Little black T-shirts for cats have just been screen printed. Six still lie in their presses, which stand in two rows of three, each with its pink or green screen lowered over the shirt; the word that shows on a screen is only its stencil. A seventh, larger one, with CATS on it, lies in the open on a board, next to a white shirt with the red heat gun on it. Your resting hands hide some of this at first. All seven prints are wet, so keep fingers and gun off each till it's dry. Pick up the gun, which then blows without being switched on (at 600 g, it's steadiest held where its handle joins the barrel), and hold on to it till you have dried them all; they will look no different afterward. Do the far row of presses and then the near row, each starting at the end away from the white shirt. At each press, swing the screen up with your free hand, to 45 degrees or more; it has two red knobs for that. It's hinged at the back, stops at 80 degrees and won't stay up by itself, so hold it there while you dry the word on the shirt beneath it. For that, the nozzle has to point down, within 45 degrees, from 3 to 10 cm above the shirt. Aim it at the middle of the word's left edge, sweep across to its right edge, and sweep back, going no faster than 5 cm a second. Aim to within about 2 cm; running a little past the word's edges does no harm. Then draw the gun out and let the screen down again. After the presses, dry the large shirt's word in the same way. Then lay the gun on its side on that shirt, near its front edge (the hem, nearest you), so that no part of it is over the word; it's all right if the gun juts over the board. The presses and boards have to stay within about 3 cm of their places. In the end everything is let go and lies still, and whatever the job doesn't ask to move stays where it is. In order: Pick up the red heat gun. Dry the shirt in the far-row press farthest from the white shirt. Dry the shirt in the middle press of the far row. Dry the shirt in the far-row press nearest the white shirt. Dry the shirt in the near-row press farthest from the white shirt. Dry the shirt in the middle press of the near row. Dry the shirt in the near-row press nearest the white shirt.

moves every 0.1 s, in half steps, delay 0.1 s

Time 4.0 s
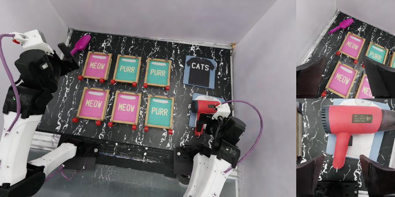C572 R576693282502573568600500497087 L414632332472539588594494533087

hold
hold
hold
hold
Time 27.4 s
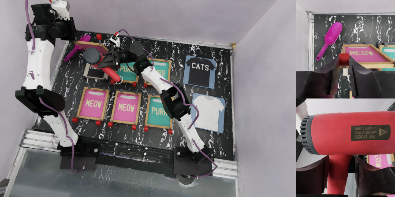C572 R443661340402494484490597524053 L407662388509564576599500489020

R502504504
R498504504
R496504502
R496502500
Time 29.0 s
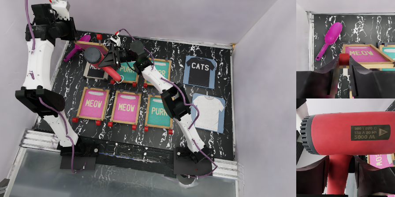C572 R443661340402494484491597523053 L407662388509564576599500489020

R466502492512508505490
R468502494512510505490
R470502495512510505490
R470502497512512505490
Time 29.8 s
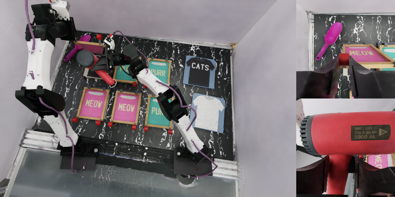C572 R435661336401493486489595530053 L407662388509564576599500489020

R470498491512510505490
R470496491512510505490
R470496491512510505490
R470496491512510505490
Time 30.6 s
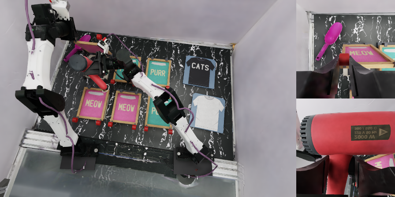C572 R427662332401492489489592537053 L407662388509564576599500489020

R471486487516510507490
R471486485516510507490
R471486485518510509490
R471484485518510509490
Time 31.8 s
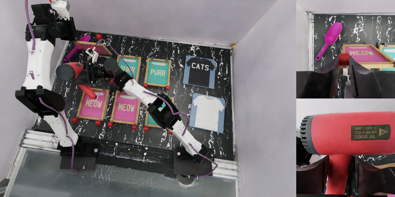C572 R415663322401491492488584552053 L407662388509564576599500489020

R521480483514502503490 L502498504
R549462484508500500490 L502496504
R571432479506496502490 L502496504
R587392474508492508490 L501502482
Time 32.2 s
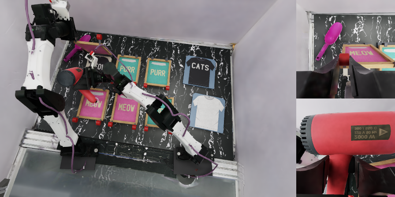C572 R415669318400497491493586551053 L407662388509564576599500489020

R571378479515494515490 L501502482
R575374472513492515490 L498508462
R555402473511492513490 L498508462
R556430465504488508490 L495520440
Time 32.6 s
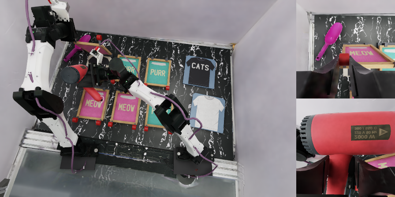C572 R424658317400497491492585551053 L407662386509563577599500489020

R558446465502488506490 L492530426494502500500
R566452465500488504490 L490540408494502500500
R557454473502492504490 L493532430492502500500
R559442473504492508490 L493538436494502500500
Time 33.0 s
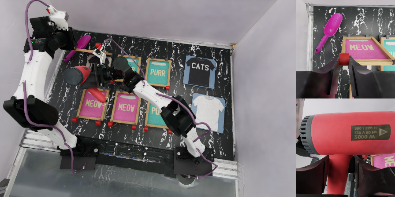C572 R430654313401498486491587548053 L406666376508564577599500489020

R561434471504492508490 L493542440
R568438465502490506490 L490558424
R555448471504492508490 L493548440494502500500
R555452475502492506490 L493552448
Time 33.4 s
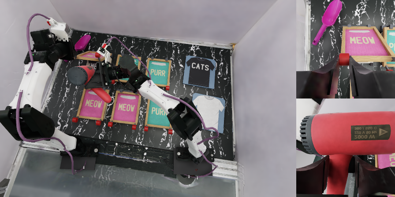C572 R437648311401497484490588547053 L405672366508565576599500489020

R555460479502494506490 L494556452496502500500
R561466479500494504490 L491574440
R551472481502494504490 L494560454494502502500
R551468483504494506490 L494562462
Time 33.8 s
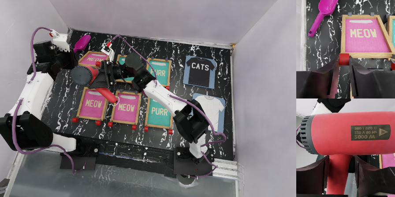C572 R443645310402497482489589544053 L404680358508566575599500489020

R553468481504496506490 L494566468
R557472479502496506490 L494576464498502502500
R549474482504496506490 L495564472
R545474486504496506490 L495550484
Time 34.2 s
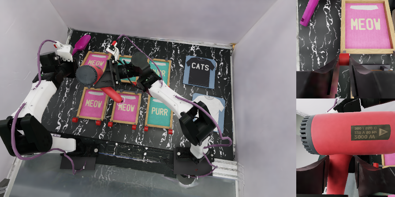C572 R449642309402497481489590543053 L403691351508568573599500489020

R541478486506496506490 L498540492
R539484484504496504490 L498540492
R537488486 L498534496
R533490488 L498530498
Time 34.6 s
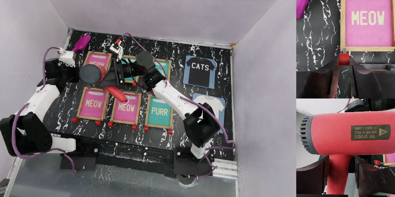C572 R453639309402496480488590543053 L403698348508569572599500490020

R529492489 L498526498
R529494489 L498524498
R531494488502500504490 L498524500
R533494488 L498526500
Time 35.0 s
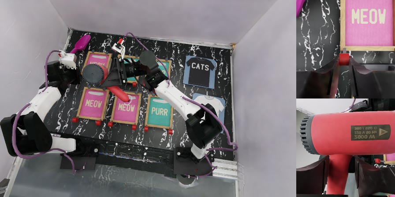C572 R456639308402496480487590543053 L403700347508567573599500490020

R534492490 L498528498
R530492491 L498528500
R524494491 L498524500498502500528
R517496489 L498518500496502500528
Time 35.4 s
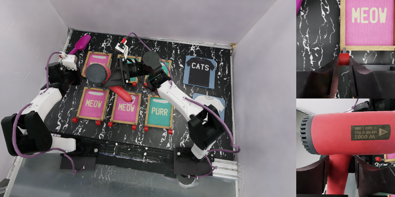C572 R458638308402495480487590542053 L402702347507567574599500490023

R515498489 L498516498496502500522
R514500491 L500522492492502500500
R512500493 L502522492492502500500
R508496498 L502522492492502498500
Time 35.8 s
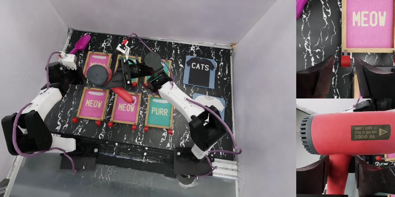C572 R460638307402495480487590542053 L402702348507566575599501490048

R504498500 L502516492494502498500
L502510492
L504504494
R498504502 L506504494
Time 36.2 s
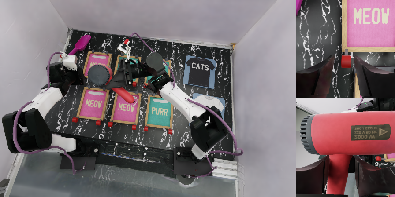C572 R461637307402494480485588544053 L402704348507567574599501489048

R498504502 L506504494
R498504502 L506504494
R498504502 L504502496
R498504502 L504502496
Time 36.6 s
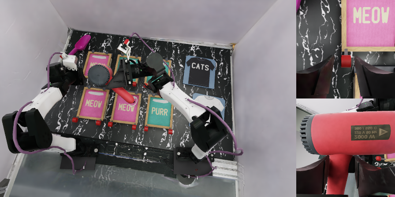C572 R461637307402494480485588544053 L402704348508567573599501489048

R498504502
R498504502
R498504502
R498504502
hold
R498504502
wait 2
R498504502
R506502502 L500468492
R514504501 L499440482
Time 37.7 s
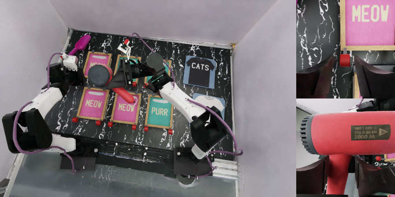C572 R461637307402494480485588544053 L402705347508568573599500489048

R522502501498502498490 L497412474
R522502501 L495414484
R530494497 L504404498506500502500
R536486492502500502490 L516406501
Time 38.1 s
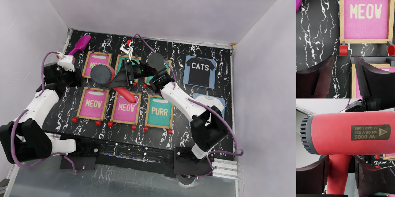C572 R462640308402495482488590542053 L402696343508569572599500489048

R541484488 L526402501504502500500
R545482488502498502490 L550414496
R547480488 L570434491508498500500
R547482486506498504490 L585456486506494500500
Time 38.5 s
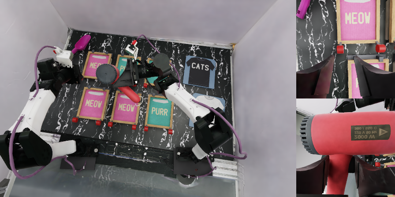C572 R467640309401496484490591540053 L407686342511568573599500486048

R537482486508498504490 L560470491504492500500
R535484484508498504490 L554486491502488500500
R535484484506498504490 L554500489502486500500
R541488484506498504490 L570506489504486500500
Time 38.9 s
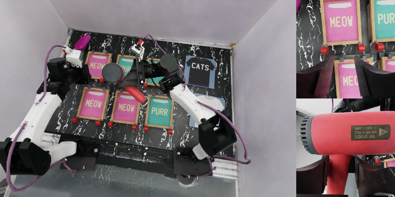C572 R473639309401496485490591540053 L420682340513566574599499484048

R535490488504498502490 L560502491504490500500
R535490488506498502490 L554500501510486500500
R533490488506498502490 L554500507514484499500
R537494484 L566508507514484499500
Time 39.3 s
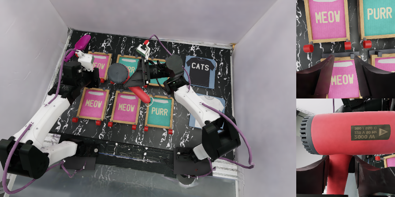C572 R478638308401496486490591540053 L431686337513568572599499483048

R529494487 L557504509512488499500
R529496487504498502490 L547516520512486497500
R527496487 L545534526512484499500
R529498485 L551548526510486500500
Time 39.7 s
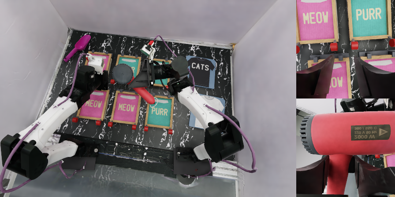C572 R482638308401495486490591540053 L442688336513566574599499483048

R523498487 L547540522510488500500
R517498489 L527530529512488497500
R513498489502498502490 L512522535516486497500
R512500491 L506524536514488497500
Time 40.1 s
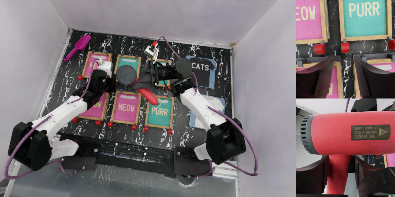C572 R485638307401495486490591541053 L449697336512567574599500484048

R512500493 L506526532512490497500
R510500496 L505520530512490497500
R508500494 L505510528512492497500
R508500494 L505508526512492499500
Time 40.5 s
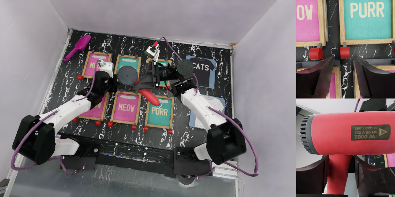C572 R486638306401495486489591540053 L449702338511565575599500486048

R508500494 L503508524510492500500
R508500496 L503510522510492500500
R506502498 L503514520508492500500
R506502498 L503508518508492500500
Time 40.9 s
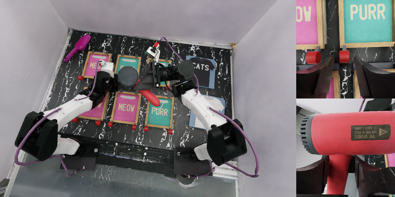C572 R487638305401495485489591541053 L450704340511564576599500486048

R504502498 L503502516508494500500
R504502498 L501498514508494500500
R504502500 L501496512508494500500
L500496510506494500500
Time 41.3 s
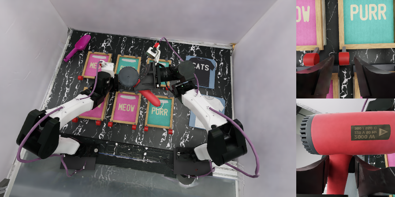C572 R487638305401495485489591541053 L450706341511563576599499486048

L500496510506494500500
L500498510504494500500
L500498508
L498500504
